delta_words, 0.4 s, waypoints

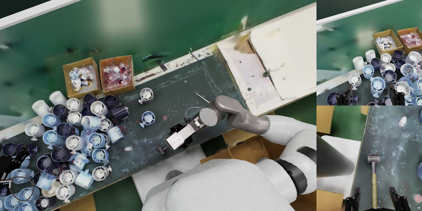R 75 931 80, -41 87 -28, -58 -1 82, 59. L -449 699 35, -4 58 81, 100 4 3, 70. Camera 983, 0 97 23, 100 0 0

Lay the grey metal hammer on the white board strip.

R left 17 down 32 near 12 tipaway 0 close 29
